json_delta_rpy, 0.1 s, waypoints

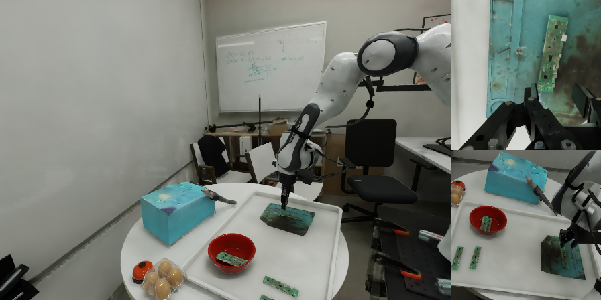R 548 -150 67, 6 0 -100, -14 99 -1, 45. Camera 302 740 590, 50 -82 -27, -86 -51 -5

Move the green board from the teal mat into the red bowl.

{"arm": {"position": {"x": -15.6, "y": 0.3, "z": 1.4}, "rotation": {"roll": 0.1, "pitch": 2.0, "yaw": -3.4}}}
